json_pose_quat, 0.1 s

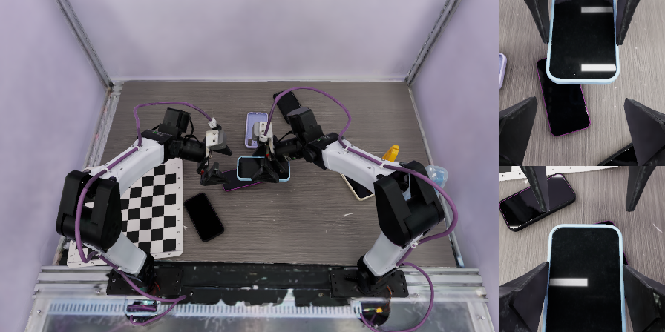R 293 1 141, -1 90 -43, 100 0 -2, 75. L 295 78 141, 0 -90 -43, -100 -1 1, 89. Camera -175 -8 956, 50 3 -87, 1 -100 -2
{"right": {"position": [0.293, 0.001, 0.141], "rotation": [0.384, -0.603, -0.593, -0.372], "gripper": 0.075}, "left": {"position": [0.295, 0.078, 0.141], "rotation": [0.378, 0.601, -0.595, 0.377], "gripper": 0.089}}

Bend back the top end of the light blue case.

{"right": {"rotation": [0.384, -0.603, -0.593, -0.371], "gripper": 0.035}, "left": {"position": [0.295, 0.071, 0.140], "rotation": [0.378, 0.603, -0.596, 0.373], "gripper": 0.090}}
